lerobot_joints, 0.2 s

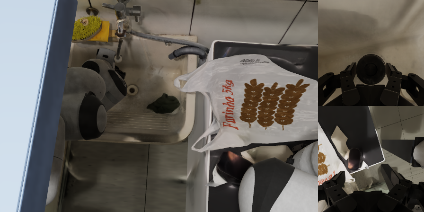R joints 0 -39 -1 -153 -1 112 44, 329 -230 648, -3 0 -100, -100 -1 3, 85. L joints 17 93 -10 -67 -37 186 8, 665 396 51, 42 4 -91, 9 -100 0, 55. Camera 154 -11 1405, 31 12 -94, 36 -93 0
{"right_j1.pos": 0.1, "right_j2.pos": -39.4, "right_j3.pos": -1.1, "right_j4.pos": -153.1, "right_j5.pos": -0.5, "right_j6.pos": 111.9, "right_j7.pos": 44.1, "right_grip.pos": 100, "left_j1.pos": 17.1, "left_j2.pos": 93.1, "left_j3.pos": -9.8, "left_j4.pos": -67.0, "left_j5.pos": -37.3, "left_j6.pos": 185.8, "left_j7.pos": 7.7, "left_grip.pos": 65}

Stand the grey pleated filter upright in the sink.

{"right_j1.pos": 0.1, "right_j2.pos": -39.4, "right_j3.pos": -1.1, "right_j4.pos": -153.1, "right_j5.pos": -0.5, "right_j6.pos": 111.9, "right_j7.pos": 44.1, "right_grip.pos": 100, "left_j1.pos": 16.8, "left_j2.pos": 90.6, "left_j3.pos": -9.5, "left_j4.pos": -71.3, "left_j5.pos": -38.8, "left_j6.pos": 187.1, "left_j7.pos": 6.1, "left_grip.pos": 89}
